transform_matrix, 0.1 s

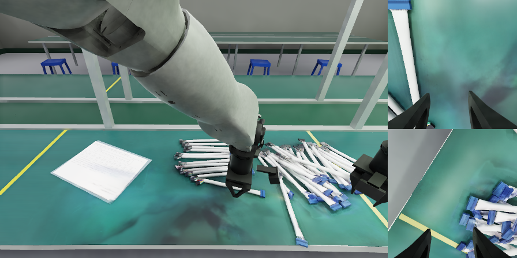R 468 -382 124, 0 0 -100, 82 57 0, 44. L 539 -71 67, 1 1 -100, -96 29 -1, 41. Base. Camera 151 58 532, 84 0 -54, 0 -100 0
right matrix: -0.573 0.820 0.003 0.468 0.820 0.573 -0.004 -0.382 -0.004 0.000 -1.000 0.124; gripper: 0.044
left matrix: -0.285 -0.958 0.012 0.539 -0.958 0.286 0.008 -0.071 -0.011 -0.009 -1.000 0.067; gripper: 0.041
base: 0.000 0.000 0.000

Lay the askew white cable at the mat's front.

right matrix: -0.572 0.820 0.003 0.468 0.820 0.572 -0.004 -0.382 -0.006 0.000 -1.000 0.124
left gripper: 0.040
base: 0.009 -0.002 0.000
